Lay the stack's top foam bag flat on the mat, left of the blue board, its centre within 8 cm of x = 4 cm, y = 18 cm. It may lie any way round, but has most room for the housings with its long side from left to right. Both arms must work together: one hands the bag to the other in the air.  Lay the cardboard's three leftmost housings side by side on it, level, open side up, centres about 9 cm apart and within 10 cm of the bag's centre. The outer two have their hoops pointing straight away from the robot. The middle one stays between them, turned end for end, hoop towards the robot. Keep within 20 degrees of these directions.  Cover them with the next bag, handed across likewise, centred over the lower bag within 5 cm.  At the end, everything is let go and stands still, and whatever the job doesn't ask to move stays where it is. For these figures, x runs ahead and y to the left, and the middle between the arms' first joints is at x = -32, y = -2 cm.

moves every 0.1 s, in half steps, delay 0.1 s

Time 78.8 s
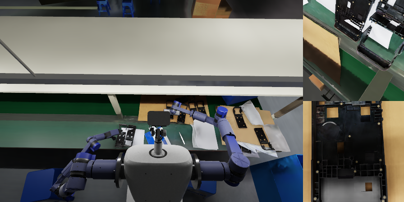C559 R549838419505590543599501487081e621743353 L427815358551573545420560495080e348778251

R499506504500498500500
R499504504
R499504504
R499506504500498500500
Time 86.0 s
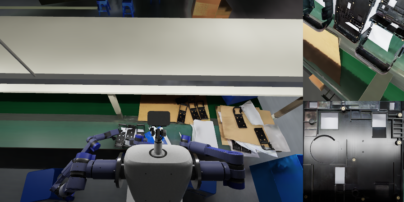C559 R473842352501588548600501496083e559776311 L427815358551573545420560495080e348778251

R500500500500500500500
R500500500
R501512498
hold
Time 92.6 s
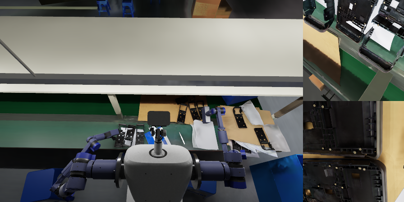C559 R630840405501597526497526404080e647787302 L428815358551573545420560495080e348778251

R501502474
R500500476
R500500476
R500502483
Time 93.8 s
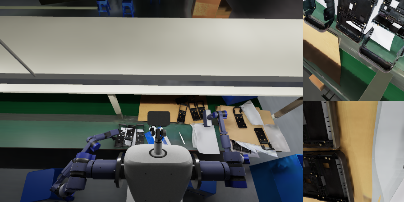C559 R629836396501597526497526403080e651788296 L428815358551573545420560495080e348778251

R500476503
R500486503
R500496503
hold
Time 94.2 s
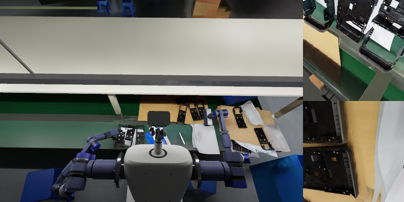C559 R630833397501597526497526403080e651787297 L428815358551573545420560495080e348778251

hold
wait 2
R498502496502498501500e500504490
R493504485507492505500e498512467
R486508471513486506500e498522440
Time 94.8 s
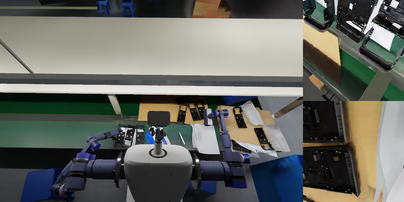C559 R629833396499596528499528404080e651789292 L428815358551573545420560495080e348778251

R485508458517482507500e496526414
R487502445521480505500e495524394
R491494433523478502500e494518379
R497484424524476497500e495510370
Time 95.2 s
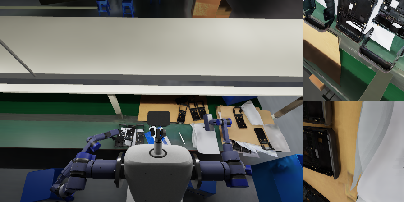C559 R626832385491590543514543411080e651792272 L428815358551573545420560495080e348778251

R499476421525476493500e496498366
R500470422524478490500e497488371
R500466427521480488500e497480381
R496468436516482487500e498476401
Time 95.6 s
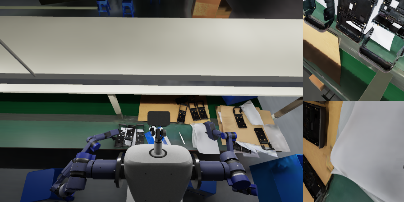C559 R626825369488582557533557425080e650791248 L428815358551573545420560495080e348778251

R495474451512484489500e500478427
R496486471507490493500e499484456
R498496489e500494483
hold
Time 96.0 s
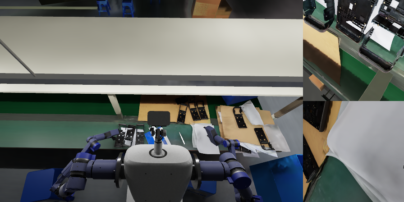C559 R625821363488579561542559431080e650788236 L428815358551573545420560495080e348778251

hold
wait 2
R490506490500500503500e485500483
R463522462502502514500e452498442
R439534431504506525500e409486393
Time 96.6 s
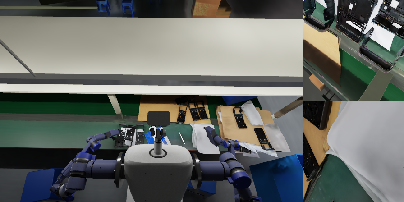C559 R621823360485577562539562432080e642787228 L428815358551573545420560495080e348778251

R434536405507512532500e370466361
R452528394509524528500e345436348
R488518384508538520500e333406355
R522510381506544512500e336386379
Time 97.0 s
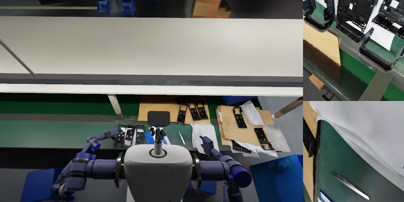C559 R612829338482569570515573433080e615775202 L428815358551573545420560495080e348778251

R546506388503544502500e354384413
R552502404498538496500e387404448
R538500439498524496500e432440475
R514500476498510499500e474478492
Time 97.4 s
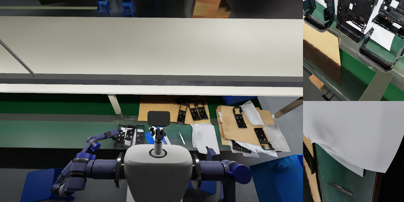C559 R621829318501568573498573432080e591757187 L428815358551573545420560495080e348778251

R502500497
R500500500
hold
hold
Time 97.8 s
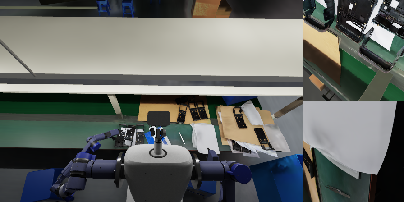C559 R621829317502568573498573432080e592754185 L428815358551573545420560495080e348778251

R502510497511500498460
R506520492523500499460
R501520491520500502463
R500516490510500502480
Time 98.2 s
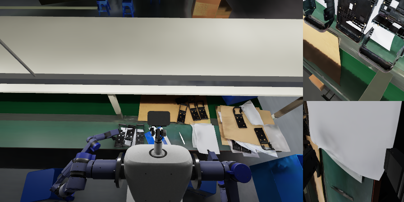C559 R623831317503558582499582442038e599751183 L428815358551573545420560495080e348778251

R499520487513500502492e364524517
R502524490523500502500e240554541
R507516493535506505500e272556561
R510516492534508504500e369548562
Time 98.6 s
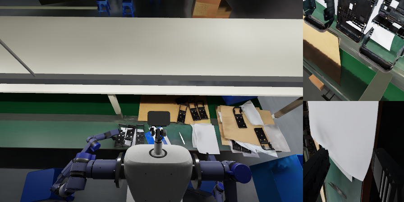C559 R623836314501546589500589454031e589755187 L428815358551573545420560495080e348778251

R507520493527504504500
R506522499526502501500
R504522505529502501500
R501520508529500501500
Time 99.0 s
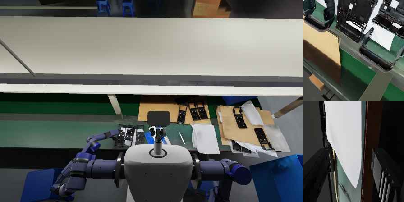C559 R624841314502527596499596473031e575765198 L428815358551573545420560495080e348778251

R501518513529500501500
R501516516520502502500
R502508521512500501500e494532537
R501504523e489522529
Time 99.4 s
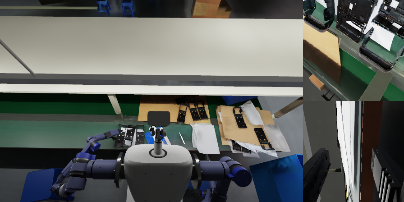C559 R624844317502511599500599489030e574774206 L428815358551573545420560495080e348778251

R501502523
R500502522
R500500522
R500500522
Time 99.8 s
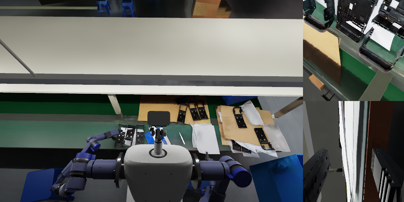C559 R624844321503511599500599489030e574777210 L428815358551573545420560495080e348778251

R500502522
R501502513500500500469
R500500503500500500469
R500500500500500500483
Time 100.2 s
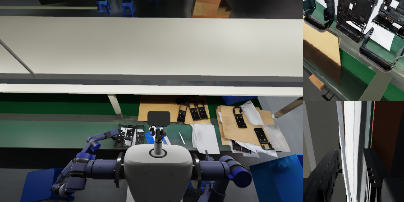C559 R624844324503511599500599489006e574778211 L428815358551573545420560495080e348778251

R500500500500500500494
R500500500500500500494
R500502500500500500494
R500488500503500500494
R500474500
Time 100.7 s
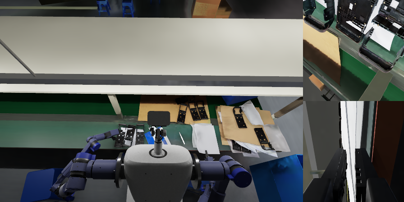C559 R624844324502510599500600490006e574778211 L428815358551573545420560495080e348778251

R500484500
R500486500504500501495
R500476500
R500484500
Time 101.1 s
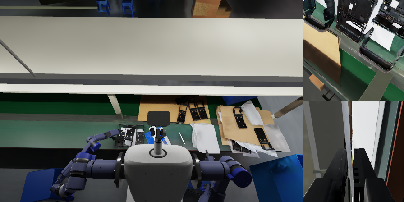C559 R624839325502507600500600493004e573777210 L428815358551573545420560495080e348778251

R500486500503502500496e488496504
R500476500504502501496e485496504
R500484500
R501486498503500500496
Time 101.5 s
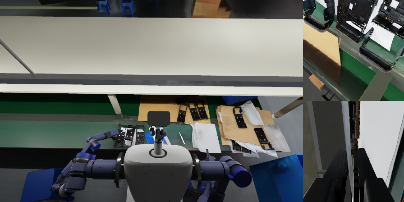C559 R624835325503505600499600495004e571776210 L428815358551573545420560495080e348778251

R500476497506500499496
R500472500
R500472500504500501496
R500484500
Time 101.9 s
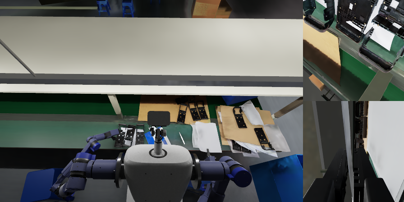C559 R624830325503502600500600498004e570775209 L428815358551573545420560495080e348778251

R501498498
hold
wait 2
R451484529500480503496e522500489
R337448569502440511496e571500464
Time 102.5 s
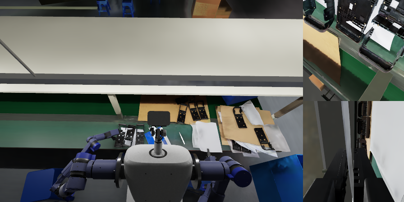C559 R620828327497502600498600498004e574774207 L428815358551573545420560495080e348778251

R258422561501414516496e605498454
R302436518500432510496e589498467
R415474497500470503496e541498487
R485496497
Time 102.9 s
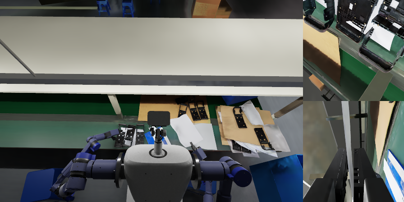C559 R583816335453499588491600497004e587774201 L428815358551573545420560495080e348778251

hold
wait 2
R476498510500494500496e503506507
R413492534500480500496e520524521
R345482551501462498496e540544540
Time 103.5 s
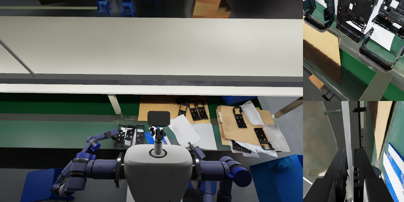C559 R574816338447499585491599495004e591777204 L428815358551573545420560495080e348778251

R311468544505452493496e553554554
R319464525508454489496e558552557
R352466506509462487496e551542553
R411478499507476490496e534526536
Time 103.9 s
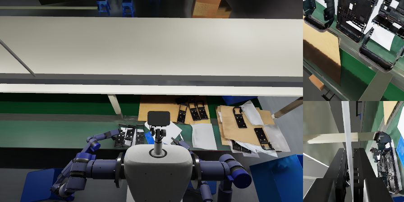C559 R537809344422501563499600497004e599785213 L428815358551573545420560495080e348778251

R468492500503492495496e514510515
R494498501
hold
hold
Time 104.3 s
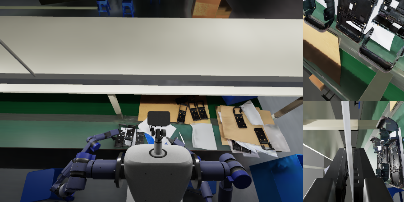C559 R533808344420502560501600498004e603788216 L428815358551573545420560495080e349778251

hold
L511502498501500496500e505504496
L539504493500500486500e520512485
L575506487501500474500e541524473
L605502483505498462500e560530456
L620496481508494454500e576532443
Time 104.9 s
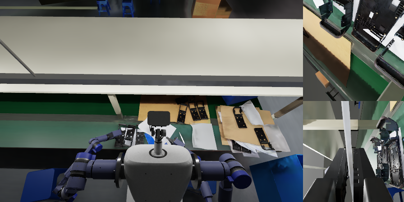C559 R533808344420502560501600498004e603788216 L442815357564561547432574496080e356782245

L620488481507488451500e589528435
L612478486505480450500e597522431
L597472490504474452500e601512429
L577472495504472456500e600504430
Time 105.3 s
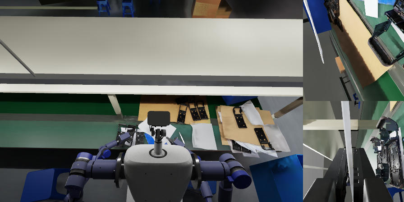C559 R533808344420502560501600498004e603788216 L466811354574532560464593494080e375786232

L557476498503470463500e594496439
L537482499501470471500e580490448
L522488500499478480500e561490462
L512494501499488487500e536494479
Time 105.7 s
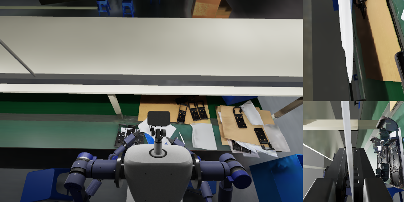C559 R533808344420502560501600498004e603788216 L476807354566515574487599491080e391786221

L504498501499494494500e513496492
hold
hold
hold
